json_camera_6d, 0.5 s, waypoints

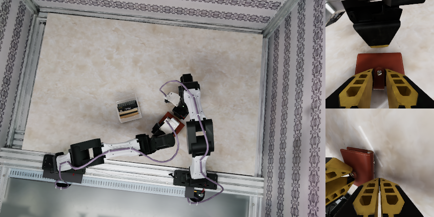R 80 30 1444, -20 45 87, 56 -68 48, 0. L 33 82 1427, 45 -43 78, 76 64 -9, 21. Camera 1451, 0 -18 -98
{"right": {"position": [0.080, 0.030, 1.444], "rotation": [-0.804, -0.583, 0.119, 0.561, -0.676, 0.478], "gripper": 0.000}, "left": {"position": [0.033, 0.082, 1.427], "rotation": [0.465, -0.638, -0.613, 0.762, 0.641, -0.089], "gripper": 0.021}}

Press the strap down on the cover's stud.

{"right": {"position": [0.080, 0.030, 1.444], "rotation": [-0.804, -0.583, 0.119, 0.561, -0.676, 0.478], "gripper": 0.000}, "left": {"position": [0.036, 0.078, 1.419], "rotation": [0.447, -0.638, -0.628, 0.766, 0.635, -0.101], "gripper": 0.020}}
